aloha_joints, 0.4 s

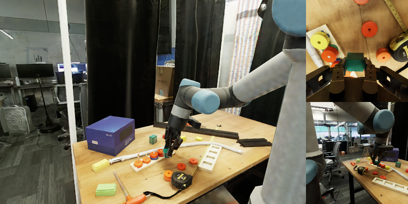R joints -202 -92 126 -124 -72 91, 456 46 73, 11 29 -95, -92 39 1, 32. Camera 6 459 441, 78 -58 -25, -60 -80 -1
[-3.519, -1.614, 2.205, -2.160, -1.253, 1.594, 0.37]

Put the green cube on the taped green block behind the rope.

[-3.516, -1.635, 2.164, -2.107, -1.253, 1.599, 0.00]
